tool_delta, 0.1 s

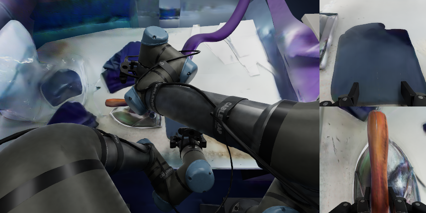R -110 639 369, -30 94 -16, -1 17 99, 31. L 89 735 252, 0 75 67, 100 0 1, 70. Camera 747, -3 88 48, 100 3 0

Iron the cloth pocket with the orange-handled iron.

R513500504499502500469 L500500500500500500500
